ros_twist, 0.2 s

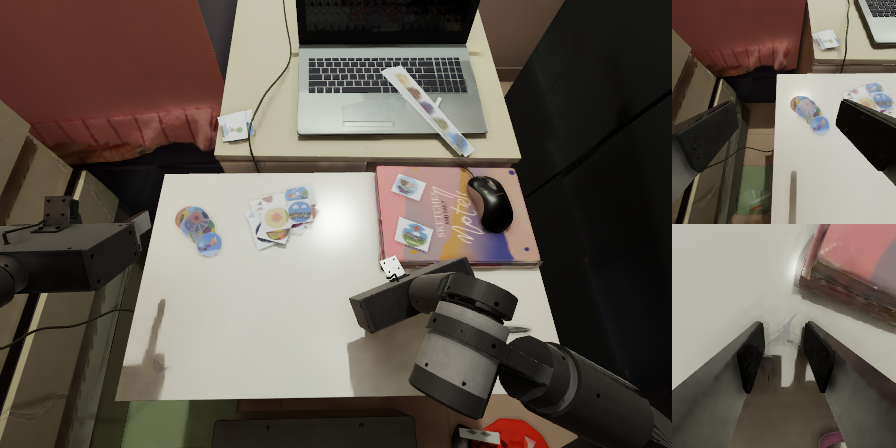R 446 -143 15, 24 9 -97, 36 -93 0, 32. L 516 263 164, 67 1 -74, 2 -100 0, 86. Camera 313 -39 599, 41 -3 -91, -2 -100 2

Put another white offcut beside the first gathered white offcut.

right_twist: {linear: {x: 0.002, y: 0.008, z: 0.004}, angular: {x: 0.02, y: 0.00, z: 0.00}}
right_gripper: {position: 0.025}
left_twist: {linear: {x: 0.000, y: 0.000, z: 0.000}, angular: {x: 0.00, y: 0.00, z: 0.00}}
left_gripper: {position: 0.086}
